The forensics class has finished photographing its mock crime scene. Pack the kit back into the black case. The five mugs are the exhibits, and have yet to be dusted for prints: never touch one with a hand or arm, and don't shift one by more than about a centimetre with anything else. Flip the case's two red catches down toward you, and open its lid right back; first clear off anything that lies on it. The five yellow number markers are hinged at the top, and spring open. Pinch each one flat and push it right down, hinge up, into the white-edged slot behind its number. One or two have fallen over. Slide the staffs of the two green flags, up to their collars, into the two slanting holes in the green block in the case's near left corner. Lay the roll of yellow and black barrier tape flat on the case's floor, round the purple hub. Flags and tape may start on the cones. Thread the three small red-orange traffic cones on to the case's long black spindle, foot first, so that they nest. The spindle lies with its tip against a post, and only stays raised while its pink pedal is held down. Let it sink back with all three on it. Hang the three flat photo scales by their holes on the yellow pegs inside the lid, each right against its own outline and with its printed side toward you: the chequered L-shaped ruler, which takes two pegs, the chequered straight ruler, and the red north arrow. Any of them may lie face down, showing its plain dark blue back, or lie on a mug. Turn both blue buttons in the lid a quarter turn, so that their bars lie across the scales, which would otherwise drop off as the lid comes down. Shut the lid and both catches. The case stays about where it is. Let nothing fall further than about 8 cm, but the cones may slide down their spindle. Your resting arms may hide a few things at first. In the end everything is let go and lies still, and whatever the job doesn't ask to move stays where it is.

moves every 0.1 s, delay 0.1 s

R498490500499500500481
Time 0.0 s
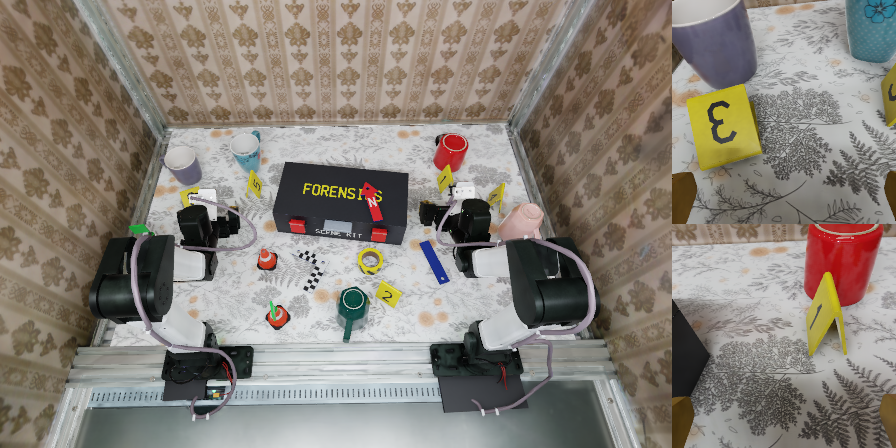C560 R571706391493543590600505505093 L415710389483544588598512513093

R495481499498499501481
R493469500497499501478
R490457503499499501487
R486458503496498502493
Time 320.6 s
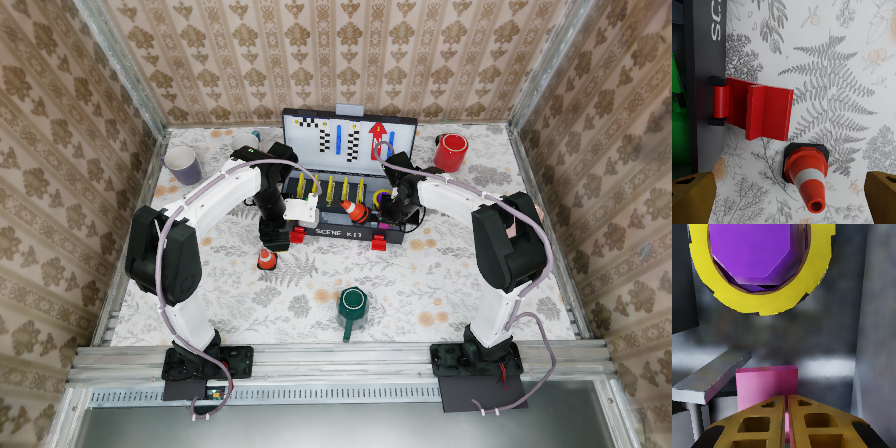C560 R534716381484596521597519488000 L466699362512599495500495400075

R498504502 L473506488506504507500
R498504502 L477503492506503505500
R498504502 L481501495506503504500
R498504502 L482501496506503504500
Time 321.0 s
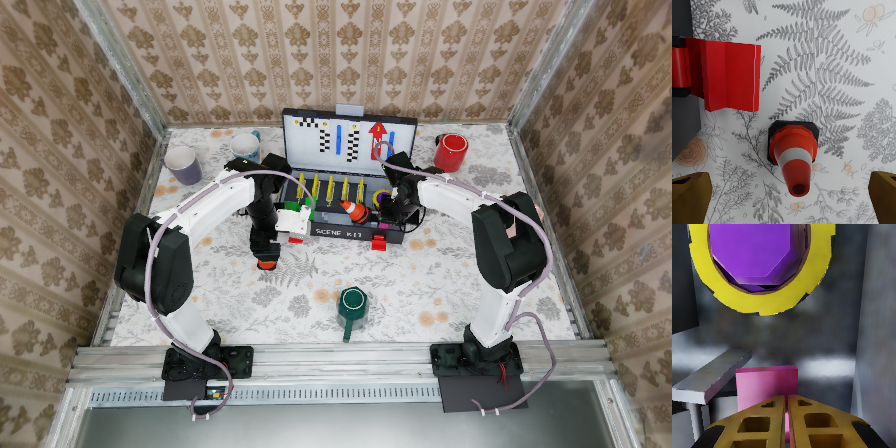C560 R534716381484596521597519488000 L460702358506600495498495400077

R498504502 L484500496506503504500
R498504502 L486499497506502503500
R498504502 L487498497505502502500
R498504502 L488498498505502502500
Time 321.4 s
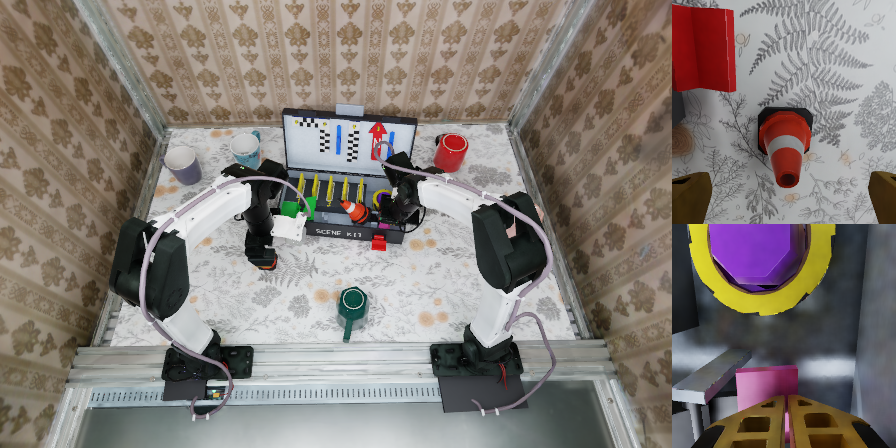C560 R534716381484596521597519488000 L457704356502600495497495400077

R498504502 L488498498505502502500
R497504502 L488499497505502502500
R498504502 L489498497505502502500
R498504502 L491497499505502501500
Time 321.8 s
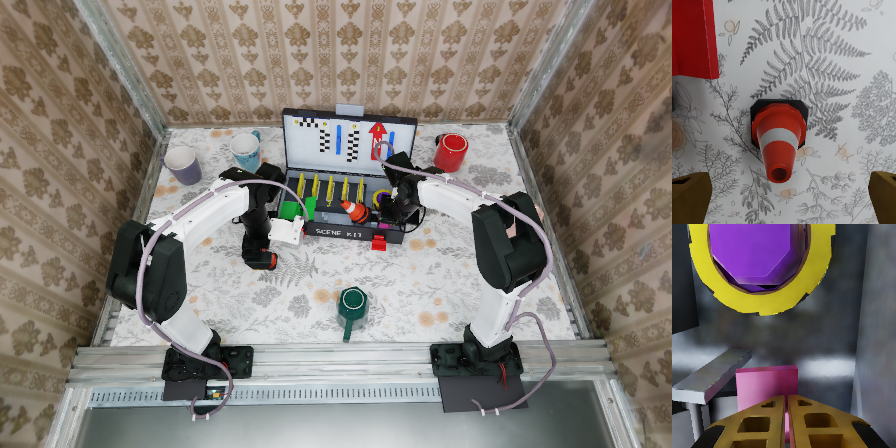C560 R534716381484596521597519488000 L455705354500600495496495400077

R498504502 L493496501505501501500
R498504502 L494496501504501501500
R498504502 L494496501504501500500
R498504502 L494496501504501500500
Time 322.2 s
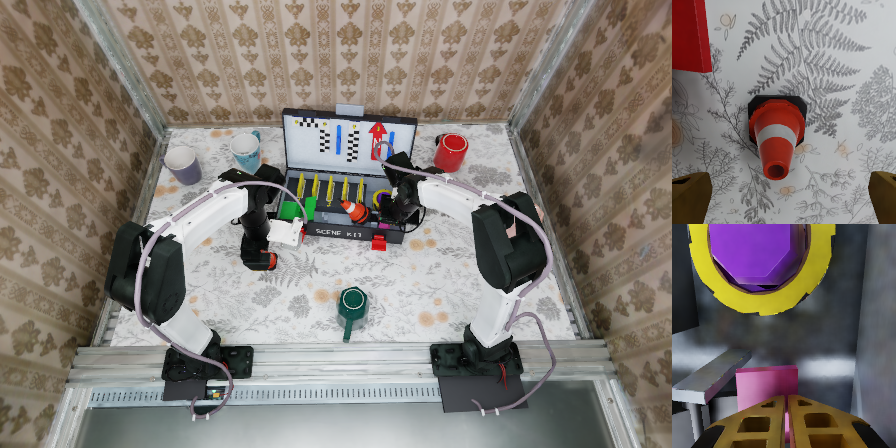C560 R534716381484596521597519488000 L455705354500600496496496400077

R498504502 L495496501504501500500
R498504502 L497497501
R498504502
R497504502
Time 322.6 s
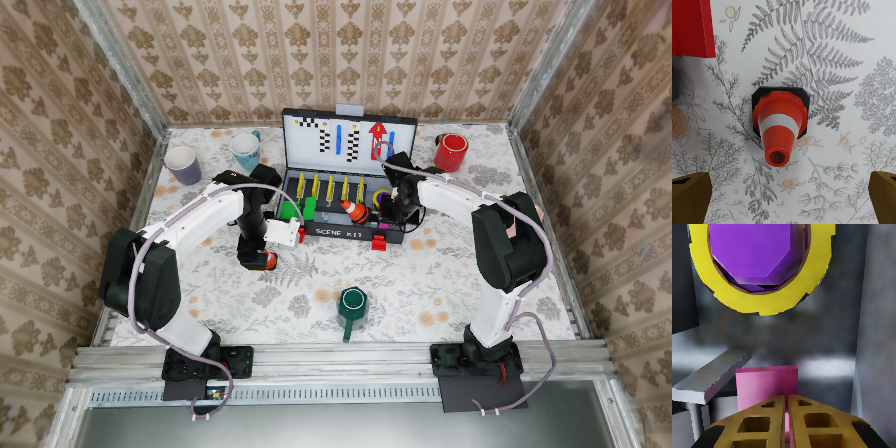C560 R534716381484596521597519488000 L453704354500600500495500400077

R498504502
R498504502
R498504502
R498504502
R498504502 L499513502
R498504502 L498525503499502500500
R497504502 L498533505
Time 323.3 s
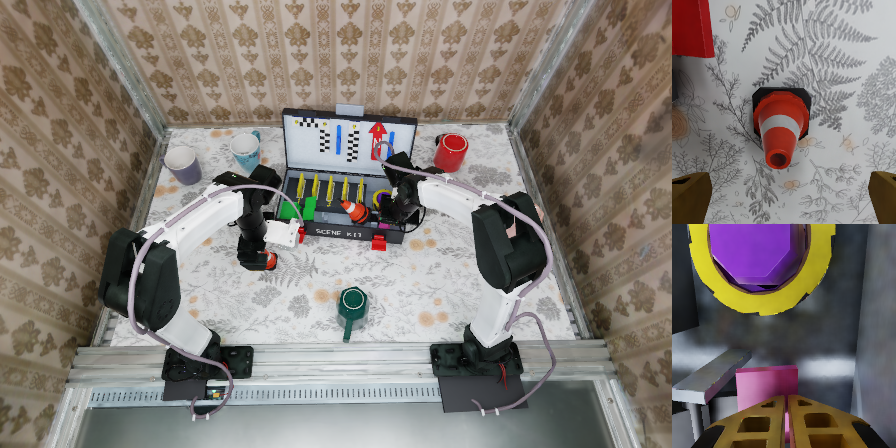C560 R534716381484596521597519488000 L453706354500600500495500400077

R497504502 L500533507500503500500
R498504502 L502532508
R498504502 L502523507
R498504502 L502520506
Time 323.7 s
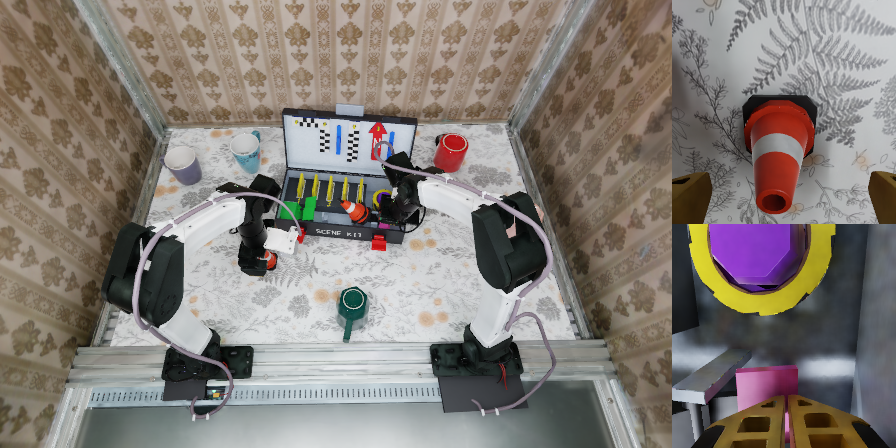C560 R534716381484596521597519488000 L452714355500600500492500400077

R498504502 L502519505
R498504502 L501520502
R498504502 L500520501497501501500
R498504502 L500517500497501501500
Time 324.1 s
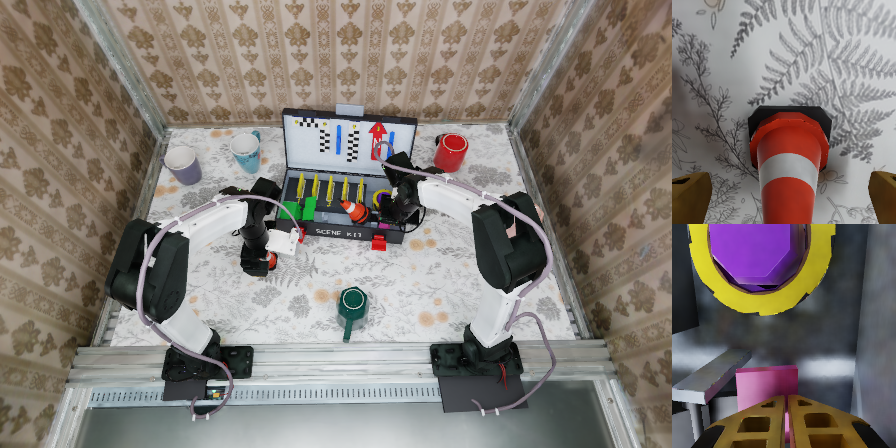C560 R534716381484596521597519488000 L452717356501600502492502400077

R498504502 L500517500497501501500
R498504502 L500517499497501501500
R498504502 L500518499497500501500
R498504502 L500515499497500501500
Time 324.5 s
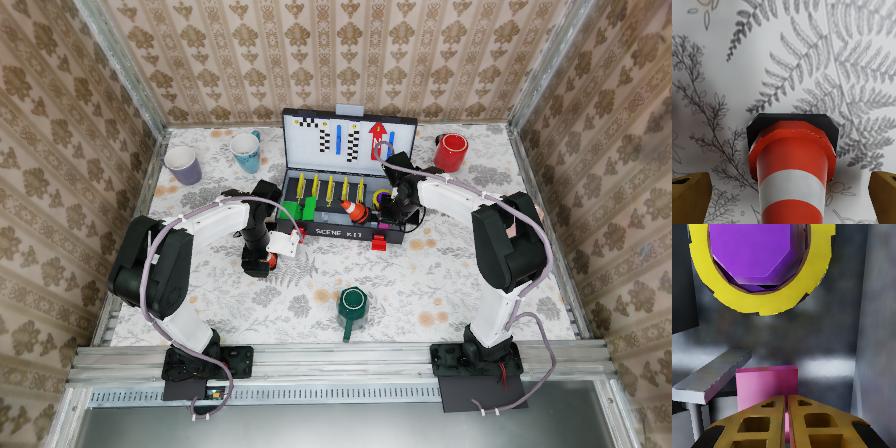C560 R534716381484596521597519488000 L452720357501600502491502400077

R498504502 L500512499497500501500
R498504502 L500509499497500501500
R498504502 L500509498497500501500
R498504502 L499509497497500502500
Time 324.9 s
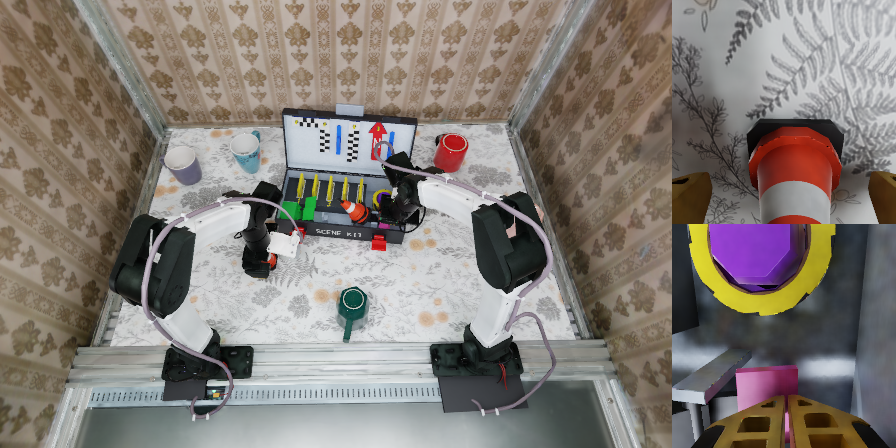C560 R534716381484596521597519488000 L453721357501600502491502400077

R498504502 L500507498497500501500
R497504502 L500504498
R497504502
R498504502
